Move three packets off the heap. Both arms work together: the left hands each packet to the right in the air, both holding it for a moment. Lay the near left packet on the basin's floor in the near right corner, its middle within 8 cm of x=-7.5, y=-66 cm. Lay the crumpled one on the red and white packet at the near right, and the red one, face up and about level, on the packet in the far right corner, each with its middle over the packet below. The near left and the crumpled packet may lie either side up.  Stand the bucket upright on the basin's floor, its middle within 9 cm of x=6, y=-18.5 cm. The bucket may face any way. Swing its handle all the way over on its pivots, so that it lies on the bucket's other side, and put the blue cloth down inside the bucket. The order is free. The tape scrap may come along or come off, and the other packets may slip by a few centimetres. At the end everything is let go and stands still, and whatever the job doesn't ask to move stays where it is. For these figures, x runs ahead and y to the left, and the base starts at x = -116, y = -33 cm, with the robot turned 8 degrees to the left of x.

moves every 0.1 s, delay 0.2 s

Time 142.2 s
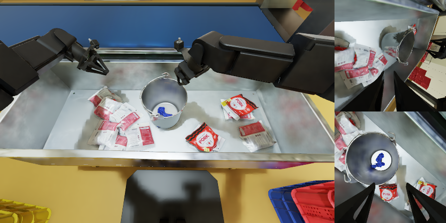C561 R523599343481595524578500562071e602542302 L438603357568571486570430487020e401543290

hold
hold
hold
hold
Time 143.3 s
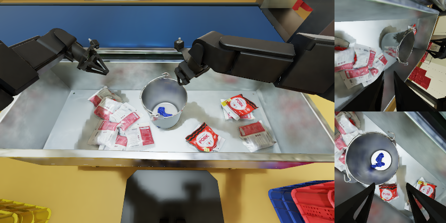C561 R523599343482595524578500562071e602542302 L438603357568571486570430487020e401543290

done
